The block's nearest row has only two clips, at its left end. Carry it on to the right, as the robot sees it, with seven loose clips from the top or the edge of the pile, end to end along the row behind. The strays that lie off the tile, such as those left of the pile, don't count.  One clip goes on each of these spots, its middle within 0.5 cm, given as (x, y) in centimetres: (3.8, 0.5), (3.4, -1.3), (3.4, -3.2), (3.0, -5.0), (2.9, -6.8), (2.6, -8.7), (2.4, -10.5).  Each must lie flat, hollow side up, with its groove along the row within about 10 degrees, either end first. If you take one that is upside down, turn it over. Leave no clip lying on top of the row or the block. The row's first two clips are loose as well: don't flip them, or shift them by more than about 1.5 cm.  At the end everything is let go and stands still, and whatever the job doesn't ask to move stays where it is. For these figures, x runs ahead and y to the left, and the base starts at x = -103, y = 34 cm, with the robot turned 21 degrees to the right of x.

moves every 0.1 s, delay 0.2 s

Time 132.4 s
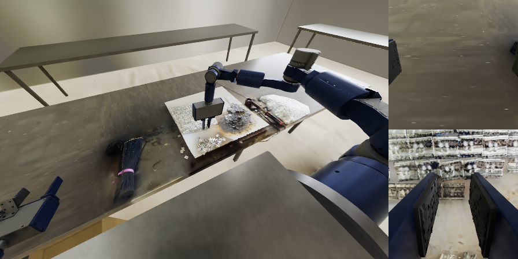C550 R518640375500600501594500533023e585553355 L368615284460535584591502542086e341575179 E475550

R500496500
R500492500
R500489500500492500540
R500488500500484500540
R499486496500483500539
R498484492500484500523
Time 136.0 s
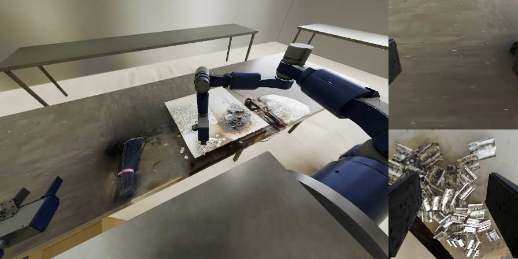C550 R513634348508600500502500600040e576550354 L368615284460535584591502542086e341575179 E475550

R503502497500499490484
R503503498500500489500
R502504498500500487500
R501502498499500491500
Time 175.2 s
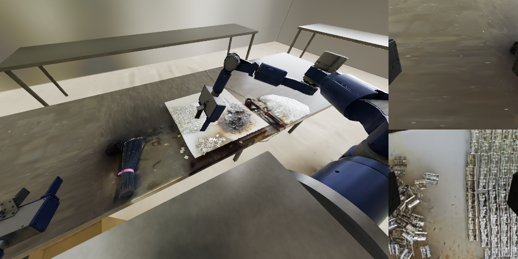C550 R508620363467594491471499596085e602555353 L368615284460535584591502542086e341575179 E475550

hold
hold
hold
hold
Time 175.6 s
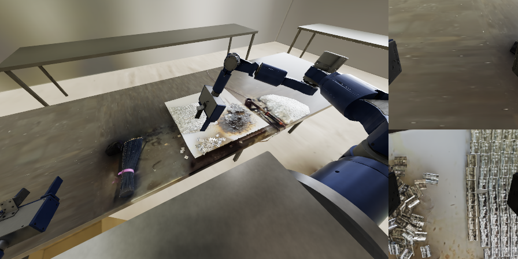C550 R508620363467594491471499596085e602555353 L368615284460535584591502542086e341575179 E475550

done
